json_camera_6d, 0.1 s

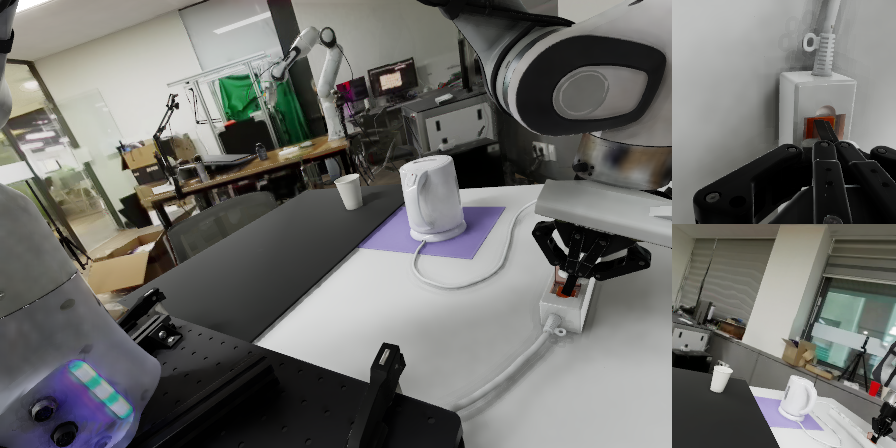R 329 86 461, 7 84 53, -76 -30 57, 0. Camera 381, -28 -89 -35
{"arm": {"position": [0.329, 0.086, 0.461], "rotation": [-0.643, 0.444, -0.624, -0.763, -0.301, 0.571], "gripper": 0.000}}

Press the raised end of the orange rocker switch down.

{"arm": {"position": [0.323, 0.073, 0.456], "rotation": [-0.643, 0.442, -0.626, -0.763, -0.300, 0.572], "gripper": 0.000}}
